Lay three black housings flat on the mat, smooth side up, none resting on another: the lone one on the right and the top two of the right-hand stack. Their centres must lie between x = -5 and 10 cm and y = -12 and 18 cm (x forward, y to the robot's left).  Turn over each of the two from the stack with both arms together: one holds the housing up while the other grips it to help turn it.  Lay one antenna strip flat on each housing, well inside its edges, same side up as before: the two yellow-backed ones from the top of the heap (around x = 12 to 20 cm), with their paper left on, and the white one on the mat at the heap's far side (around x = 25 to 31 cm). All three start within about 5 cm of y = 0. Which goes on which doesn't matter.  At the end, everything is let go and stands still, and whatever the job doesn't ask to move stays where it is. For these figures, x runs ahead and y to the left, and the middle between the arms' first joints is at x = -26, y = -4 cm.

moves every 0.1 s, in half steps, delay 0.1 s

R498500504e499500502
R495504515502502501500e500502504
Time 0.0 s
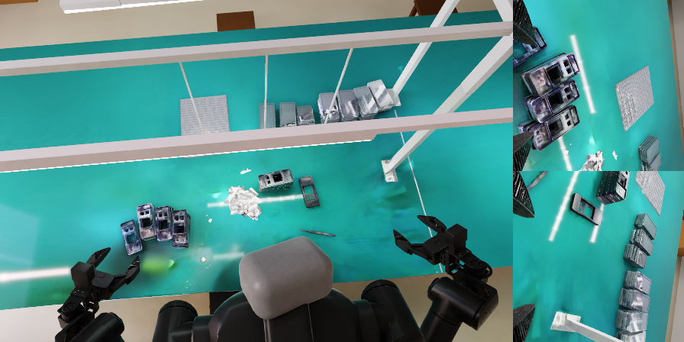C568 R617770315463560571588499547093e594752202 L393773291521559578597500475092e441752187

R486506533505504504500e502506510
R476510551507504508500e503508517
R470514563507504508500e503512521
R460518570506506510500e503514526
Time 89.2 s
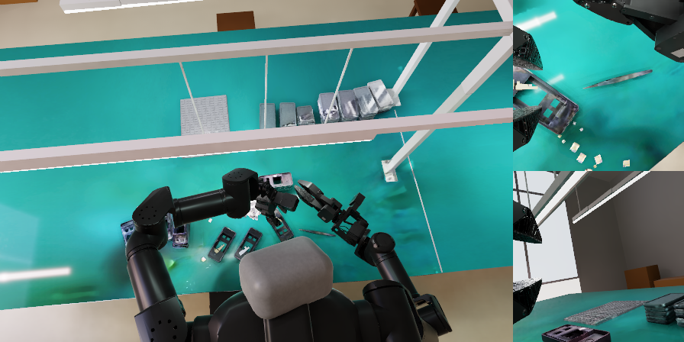C568 R534780350424491565481598492039e611754235 L522808325540590482458500409040e429719295

hold
hold
hold
hold
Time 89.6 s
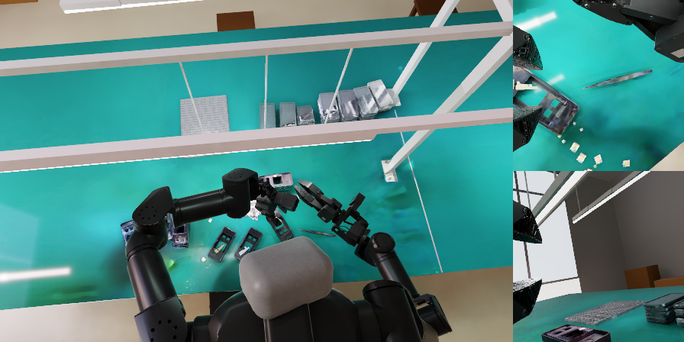C568 R534780350424491565481598492039e611754235 L522808325540590482458500409040e429719295

hold
hold
hold
hold
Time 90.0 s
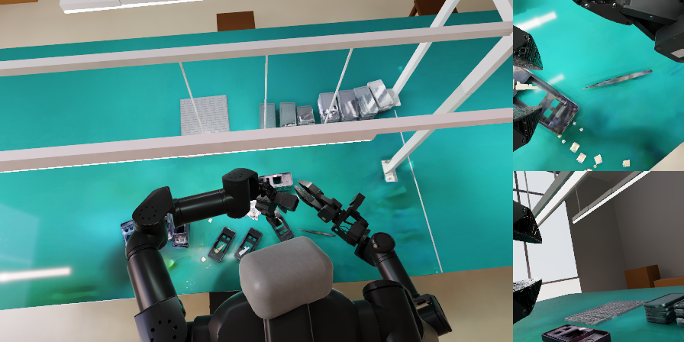C568 R534780350424491565481598492039e611754235 L522808325540590482458500409040e429719295

done
